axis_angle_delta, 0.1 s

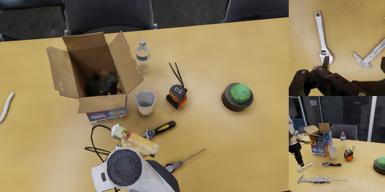R 360 286 118, 13 6 -99, -49 -87 -11, 88. Camera 259 229 866, 46 -3 -89, -7 -100 0

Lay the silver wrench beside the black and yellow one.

position: 0.5 3.8 -0.2; rotation: -0.69 -0.15 0.70 6.5; gripper: 8.8
